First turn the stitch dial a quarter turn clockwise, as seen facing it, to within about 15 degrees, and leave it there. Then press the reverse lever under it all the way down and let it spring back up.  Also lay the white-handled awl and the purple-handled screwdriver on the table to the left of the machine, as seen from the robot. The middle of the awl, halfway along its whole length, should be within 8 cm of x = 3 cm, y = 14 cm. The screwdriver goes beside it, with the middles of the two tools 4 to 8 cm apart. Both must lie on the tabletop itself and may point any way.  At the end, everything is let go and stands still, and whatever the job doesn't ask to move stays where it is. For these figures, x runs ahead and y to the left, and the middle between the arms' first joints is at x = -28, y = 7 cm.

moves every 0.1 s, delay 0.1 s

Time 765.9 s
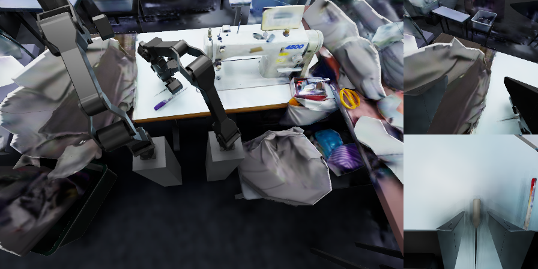C570 R463693386513599510560500420033 L404617379465565567589500546085

R503462494
R506461488500500499526
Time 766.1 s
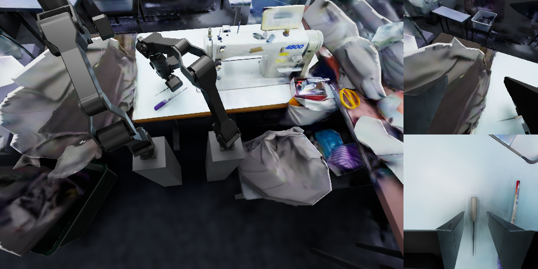C570 R464687385514599510560500420033 L404617379465565567589500546085

R508461484500500500526
R508465482500500500534
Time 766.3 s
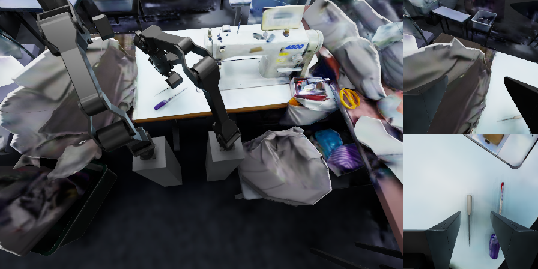C570 R465679383514598510560499420053 L404617379465565567589500546085

R509468483500500500516
R506478487500500500517
